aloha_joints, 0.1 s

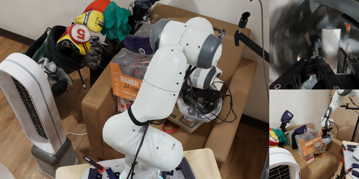R joints -36 38 -5 -124 -7 159 -17, 393 -358 42, -7 -4 -100, 29 95 -6, 31. Camera -453 88 1306, 61 -9 -79, -14 -99 0
[-0.625, 0.657, -0.094, -2.170, -0.114, 2.783, -0.304, 0.36]

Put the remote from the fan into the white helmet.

[-0.639, 0.705, -0.084, -2.151, -0.112, 2.832, -0.318, 0.00]
